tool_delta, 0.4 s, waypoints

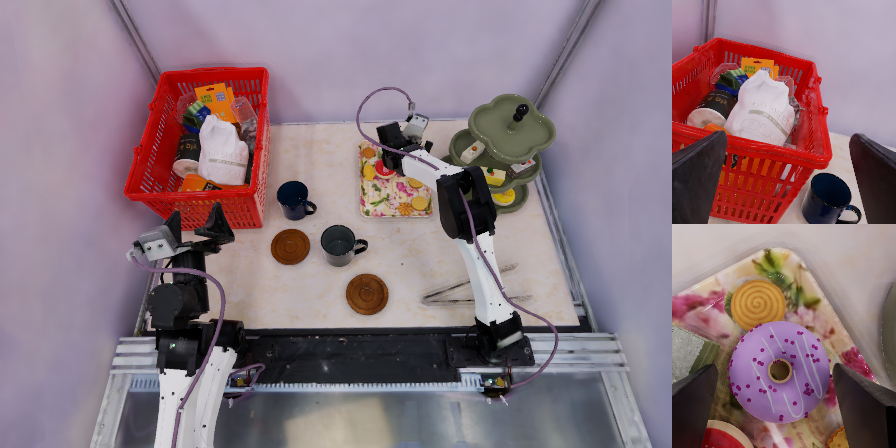R 193 920 756, 42 55 72, 86 0 -50, 81. L -298 608 375, -15 -31 94, 97 -25 8, 86. Camera 954, -3 87 49, 100 4 0

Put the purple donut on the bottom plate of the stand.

R495502504500500498501 L500500500
